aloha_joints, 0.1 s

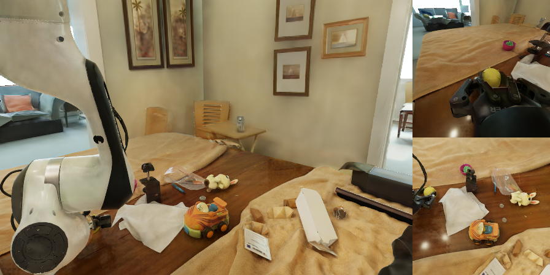R joints -22 20 26 -159 118 126 -2, 356 214 22, 37 81 -45, 91 -41 1, 54. Camera 203 -447 417, 63 73 -27, 75 -66 -1
[-0.386, 0.354, 0.459, -2.779, 2.059, 2.206, -0.036, 0.62]

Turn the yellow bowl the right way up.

[-0.363, 0.296, 0.491, -2.785, 2.083, 2.274, 0.027, 0.16]
